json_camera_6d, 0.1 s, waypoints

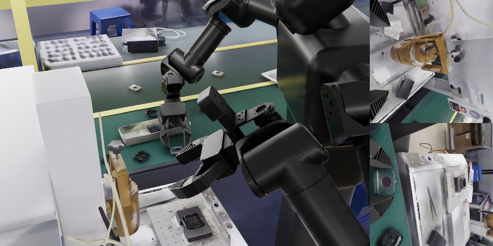R -24 72 1331, 12 88 -45, -99 8 -12, 45. L -30 111 855, -81 43 40, 14 -52 84, 94. Camera 765, 0 -86 -51
{"right": {"position": [-0.024, 0.072, 1.331], "rotation": [0.075, -0.460, -0.885, -0.990, 0.075, -0.123], "gripper": 0.045}, "left": {"position": [-0.030, 0.111, 0.855], "rotation": [-0.573, -0.737, -0.359, 0.141, -0.520, 0.842], "gripper": 0.094}}

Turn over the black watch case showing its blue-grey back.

{"right": {"position": [-0.028, 0.047, 1.316], "rotation": [0.193, -0.319, -0.928, -0.958, 0.143, -0.249], "gripper": 0.034}, "left": {"position": [-0.030, 0.111, 0.855], "rotation": [-0.573, -0.737, -0.359, 0.141, -0.520, 0.842], "gripper": 0.094}}
